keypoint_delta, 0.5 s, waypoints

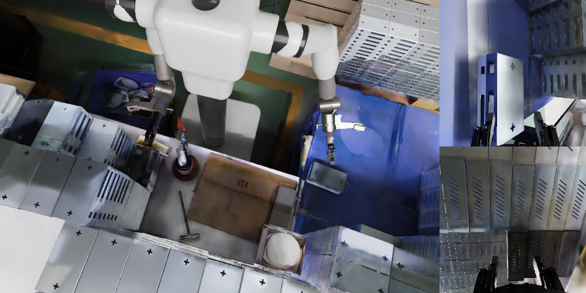R -308 1072 392, -23 5 -97, -2 100 6, 50. L 518 1184 346, 14 53 -84, -21 -81 -55, 57. Camera 1288, 0 94 33, 100 0 0

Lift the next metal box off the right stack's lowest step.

R495502481499509500500493499 L500500500499497498501504503
